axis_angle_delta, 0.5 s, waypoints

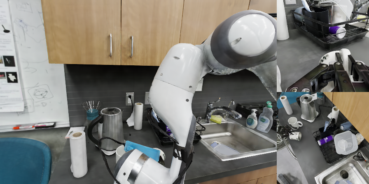R 459 120 112, 49 -86 -16, -87 -50 1, 15. Camera 65 506 549, 79 -55 -25, -56 -82 4

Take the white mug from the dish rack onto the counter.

position: -0.2 0.5 -2.1; rotation: -0.95 -0.31 0.06 2.9; gripper: 0.3
